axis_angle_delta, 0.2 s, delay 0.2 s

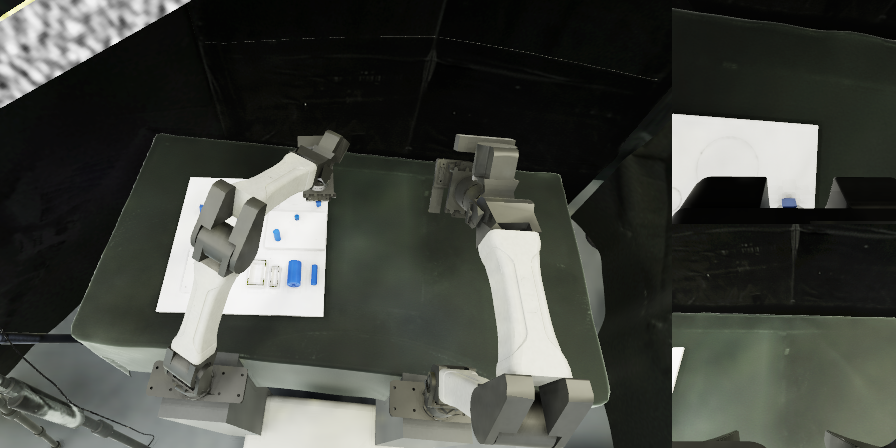R 343 -245 242, 76 1 -65, 0 -100 -1, 73. L 463 43 34, 49 7 -87, 13 -99 -1, 10. Camera -118 -25 899, 51 2 -86, 7 -100 3

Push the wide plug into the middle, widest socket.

right rotation: -0.01 0.98 -0.21 0.1
left position: -0.2 0.1 1.6; rotation: 0.73 0.68 0.00 0.6; gripper: 0.0
